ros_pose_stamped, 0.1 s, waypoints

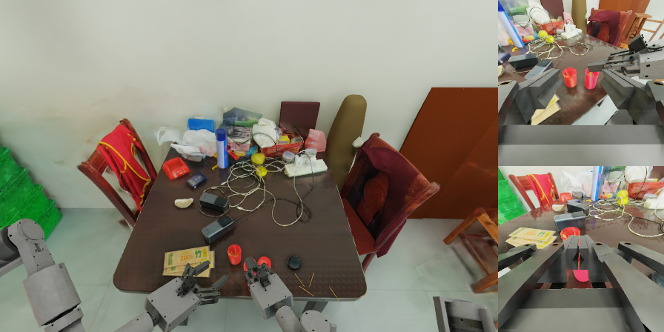R 474 -2 103, 81 37 -45, 41 -91 -3, 1. L 414 104 172, 68 -57 -45, -64 -77 0, 60. Base. Camera 105 -1 900, 73 0 -68, -1 -100 0
right_pose: {position: {x: 0.4743, y: -0.0017, z: 0.1034}, orientation: {x: -0.836, y: -0.169, z: -0.508, w: 0.121}}
right_gripper: {position: 0.0013}
left_pose: {position: {x: 0.4143, y: 0.1039, z: 0.1719}, orientation: {x: 0.802, y: -0.291, z: 0.490, w: 0.179}}
left_gripper: {position: 0.0599}
base: {forward: 0.0000, left: 0.0000, turn_left: 0.000}

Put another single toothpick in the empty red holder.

right_pose: {position: {x: 0.4752, y: -0.0063, z: 0.1003}, orientation: {x: -0.824, y: -0.177, z: -0.525, w: 0.119}}
right_gripper: {position: 0.0007}
left_pose: {position: {x: 0.4144, y: 0.1029, z: 0.1709}, orientation: {x: 0.802, y: -0.290, z: 0.490, w: 0.180}}
left_gripper: {position: 0.0608}
